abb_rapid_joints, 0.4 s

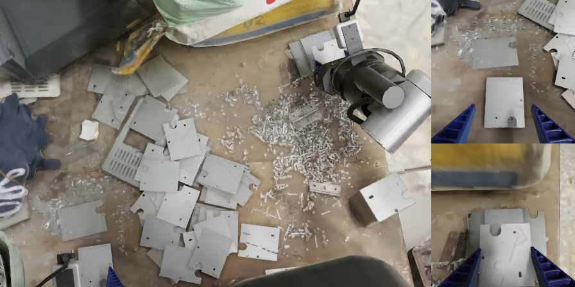R joints -31 -48 34 -86 -29 42 -56, 529 -284 49, 70 8 -71, 12 -99 1, 59. L joints 43 16 -10 -142 7 48 88, 234 238 63, 67 -5 -74, -8 -100 0, 68. Camera 144 36 1097, 25 -6 -97, -23 -97 0
T_ROB_R: MoveAbsJ [-30.5,-47.9,34.2,-86.4,-29.4,42.4,-56.3], vmax, fine, tool0;
T_ROB_R: g_MoveTo 59.2;
T_ROB_L: MoveAbsJ [42.6,15.9,-9.8,-141.8,7.4,48.3,87.6], vmax, fine, tool0;
T_ROB_L: g_MoveTo 67.7;

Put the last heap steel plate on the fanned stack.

T_ROB_R: MoveAbsJ [-30.8,-47.9,33.9,-86.6,-29.6,42.6,-56.3], vmax, fine, tool0;
T_ROB_R: g_MoveTo 48.1;
T_ROB_L: g_MoveTo 67.4;
